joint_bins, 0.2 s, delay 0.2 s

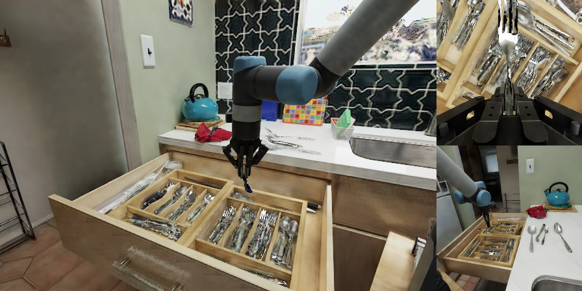R joints -185 -76 127 -143 -91 34, 468 88 32, 3 -2 -100, -63 -78 0, 8. Camera 131 525 301, 67 -67 -33, -71 -71 -1

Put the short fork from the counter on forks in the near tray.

129 146 130 107 127 145 1
